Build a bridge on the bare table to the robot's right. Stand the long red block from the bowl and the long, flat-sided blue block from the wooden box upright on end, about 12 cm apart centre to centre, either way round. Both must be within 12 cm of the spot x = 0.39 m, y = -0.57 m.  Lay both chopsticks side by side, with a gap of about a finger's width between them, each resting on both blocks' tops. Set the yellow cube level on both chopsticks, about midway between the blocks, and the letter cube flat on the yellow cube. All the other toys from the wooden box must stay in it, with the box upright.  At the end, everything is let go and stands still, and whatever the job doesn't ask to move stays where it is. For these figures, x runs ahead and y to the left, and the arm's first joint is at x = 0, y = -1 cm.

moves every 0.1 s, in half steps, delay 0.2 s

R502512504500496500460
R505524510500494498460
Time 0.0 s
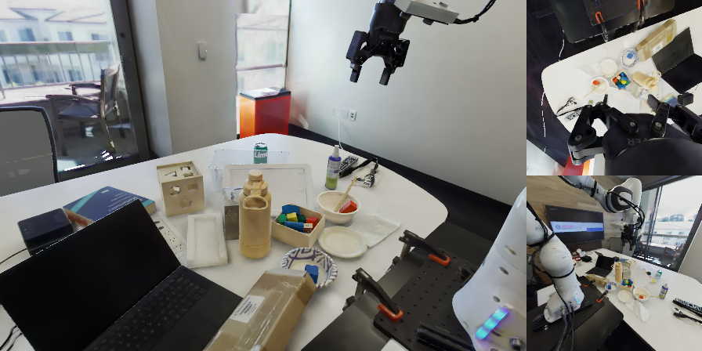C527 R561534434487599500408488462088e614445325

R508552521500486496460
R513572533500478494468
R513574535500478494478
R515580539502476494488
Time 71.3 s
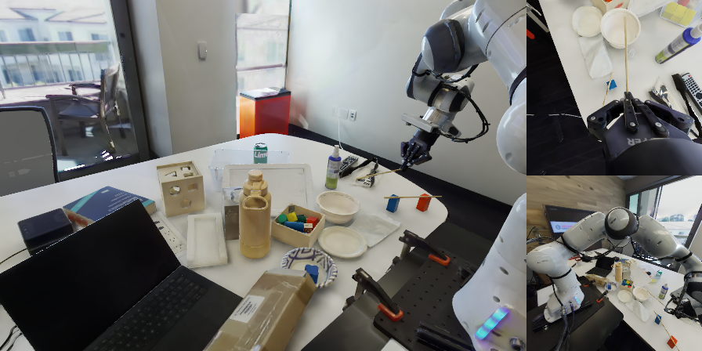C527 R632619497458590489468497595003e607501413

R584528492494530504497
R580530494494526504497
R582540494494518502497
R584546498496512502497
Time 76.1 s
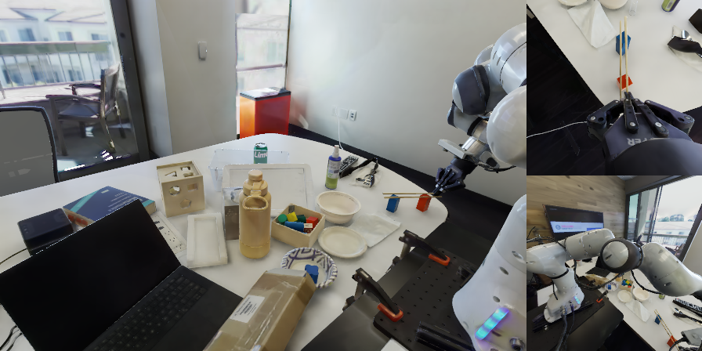C527 R663640490452588495493502600003e629522412

R503512518
R506508520
R506508520
R505506518
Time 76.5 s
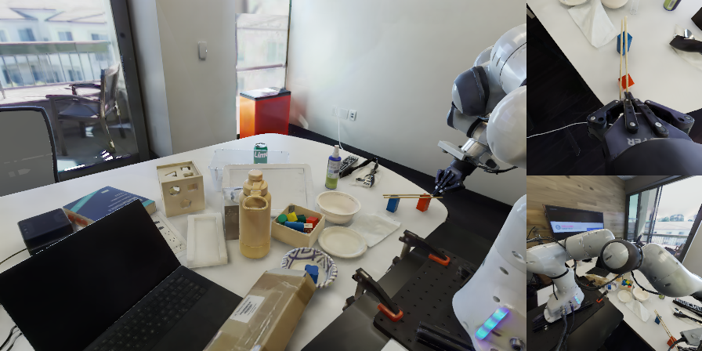C527 R663642489452588495493502600003e629523412

R505506512
R503504508
R502504504
R500504502
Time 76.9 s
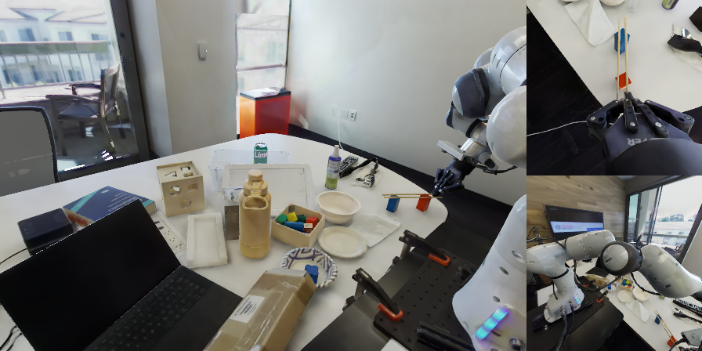C527 R664642491453588496492500600003e629524412

R498504500
R498504500
R498504498
R498504498
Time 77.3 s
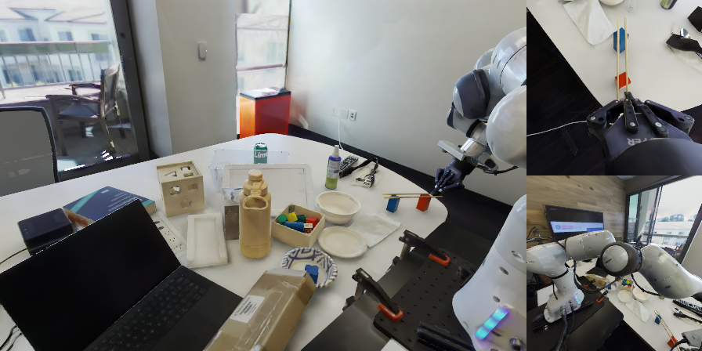C527 R664642492453588497493500600003e630524412

R500504498
R500504498
R500504498
R500504498
R500504498500500500514
R500504498500500500507
R500502498500500500506
R498494500
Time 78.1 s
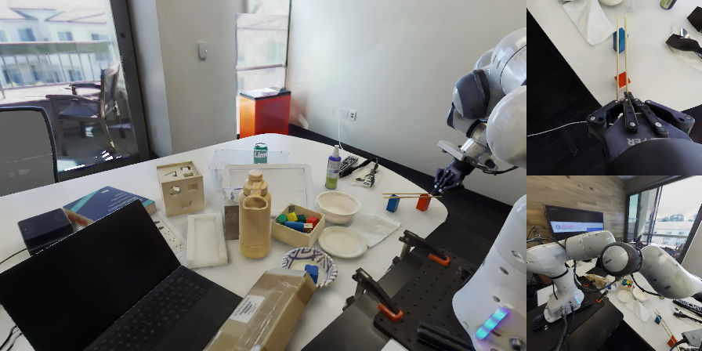C527 R664643492453588497493500600009e630524412

R498484504
R498482506
R498482502
R500486498
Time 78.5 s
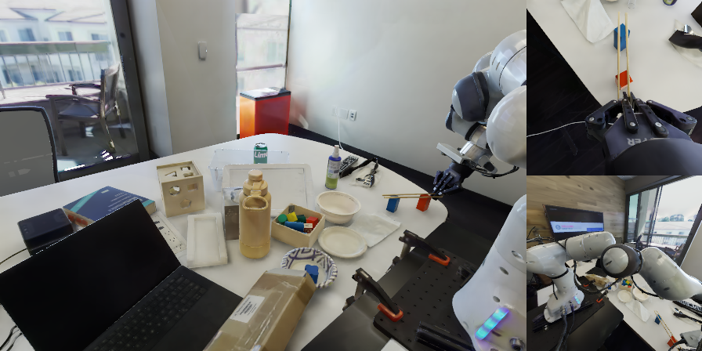C527 R664644491453588497493500600010e630525412

R498488496
R498492494
R497494492
R497494490
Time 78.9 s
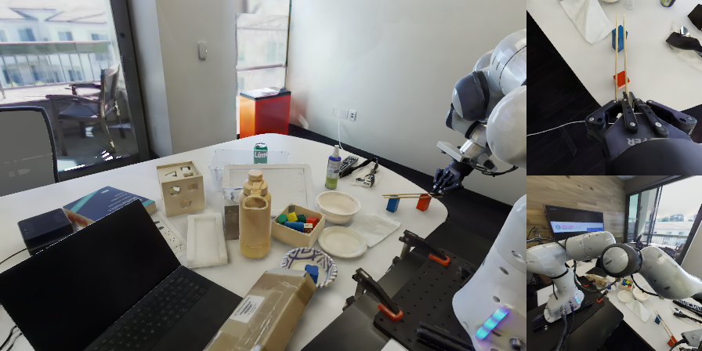C527 R664643492453588498493499600010e630525412

R499494492
R500492494
R502490496
R504488498
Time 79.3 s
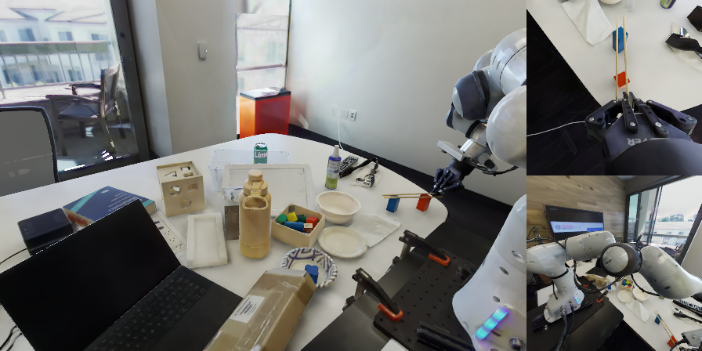C527 R664642492453588497493499600010e630525412

R504486500
R506480500
R506476500
R506472498
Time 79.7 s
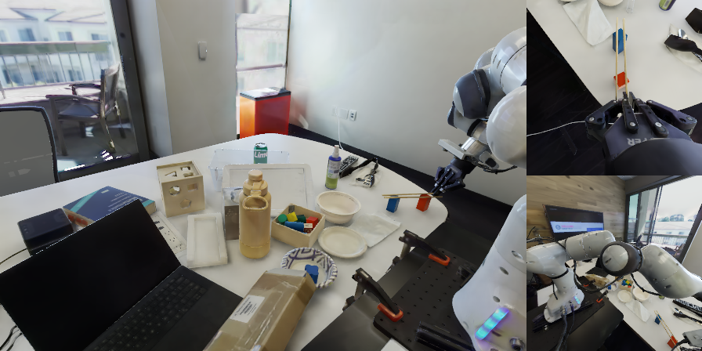C527 R664641492453588497493499600010e630524412

R506472498
R504476496
R504482494
R501490492
